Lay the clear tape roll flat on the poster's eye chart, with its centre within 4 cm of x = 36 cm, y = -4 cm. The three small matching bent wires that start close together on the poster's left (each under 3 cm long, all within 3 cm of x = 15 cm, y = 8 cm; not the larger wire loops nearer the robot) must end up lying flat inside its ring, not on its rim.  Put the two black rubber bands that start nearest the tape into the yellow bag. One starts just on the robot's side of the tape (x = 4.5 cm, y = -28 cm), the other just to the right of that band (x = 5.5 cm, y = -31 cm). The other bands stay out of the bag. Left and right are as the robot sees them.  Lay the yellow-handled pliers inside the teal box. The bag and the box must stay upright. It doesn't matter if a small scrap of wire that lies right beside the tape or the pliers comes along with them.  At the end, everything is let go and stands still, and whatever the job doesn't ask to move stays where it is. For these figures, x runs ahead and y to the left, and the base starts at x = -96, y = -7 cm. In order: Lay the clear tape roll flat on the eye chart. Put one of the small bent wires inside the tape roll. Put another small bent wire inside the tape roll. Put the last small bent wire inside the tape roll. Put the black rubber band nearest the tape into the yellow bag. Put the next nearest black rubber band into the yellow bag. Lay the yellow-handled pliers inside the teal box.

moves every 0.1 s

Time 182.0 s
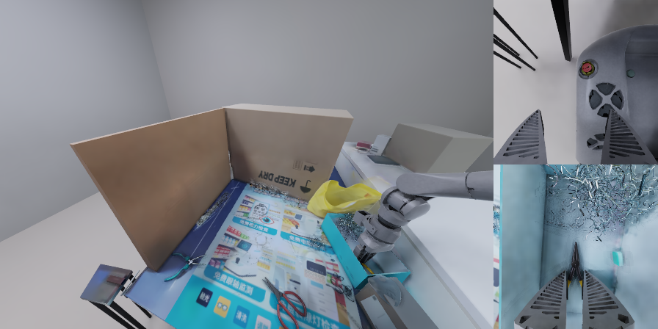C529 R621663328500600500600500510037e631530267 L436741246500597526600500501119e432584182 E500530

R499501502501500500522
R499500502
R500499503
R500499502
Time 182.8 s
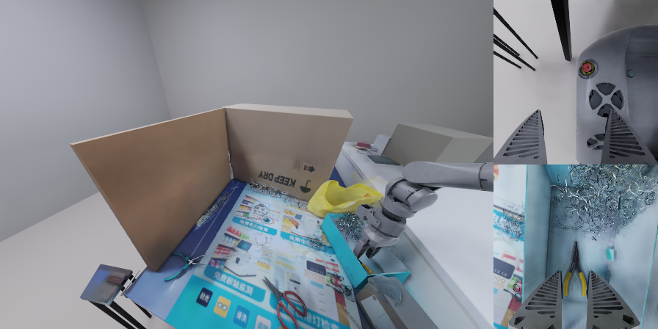C529 R621651328500600499600500510049e632528265 L436741246500597526600500501119e432584182 E500530

R499445501497500500500
R500445503497500500500
R500454503497500500500e497471509
R501463503e496471508
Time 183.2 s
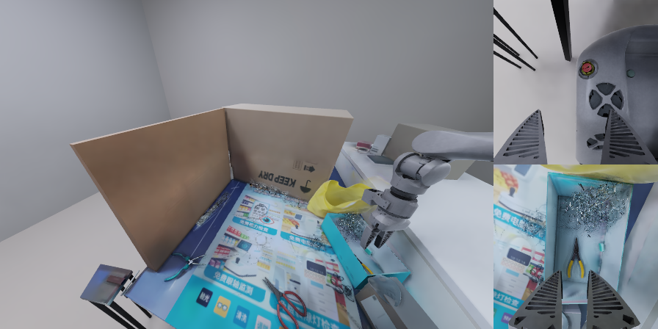C529 R621633328500600494600500509049e631520267 L436741246500597526600500501119e432584182 E500530

R501477503
R499490504
R498498499
R497500498
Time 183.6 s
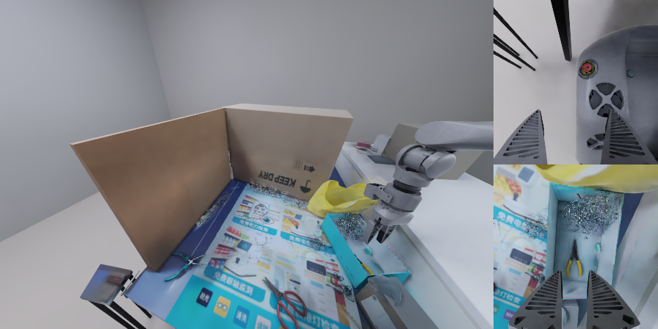C529 R621629329501600495600500510049e631516267 L436742246500597526600500501119e432584182 E500530

R497500498
R498500498
R499500498
hold
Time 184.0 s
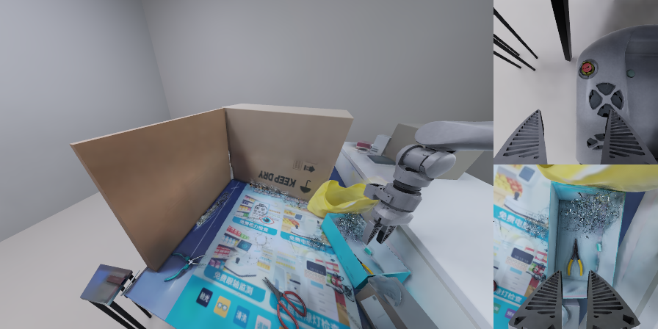C529 R621629329500600494600500510049e631516267 L436742246500597526600500501119e432584182 E500530

hold
hold
hold
hold
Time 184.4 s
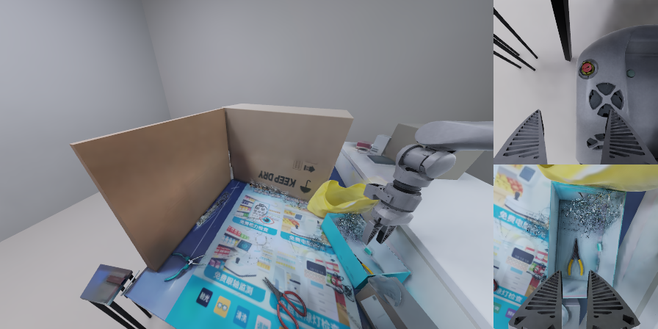C529 R621629329500600494600500510049e631516267 L436742246500597526600500501119e432584182 E500530

hold
hold
hold
hold
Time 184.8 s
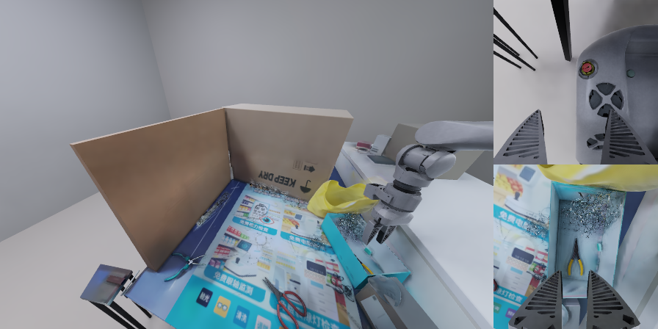C529 R621629329500600494600500510049e631516267 L436742246500597526600500501119e432584182 E500530

hold
hold
hold
hold
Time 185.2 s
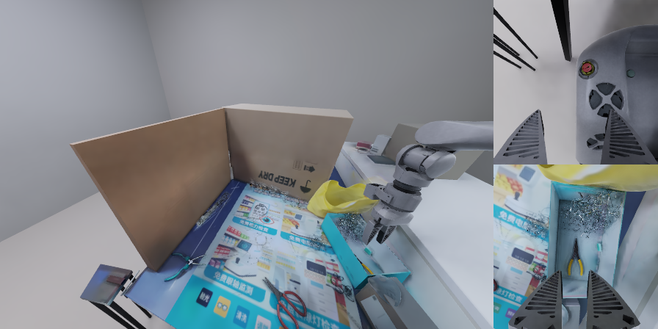C529 R621629329500600494600500510049e631516267 L436742246500597526600500501119e432584182 E500530

done
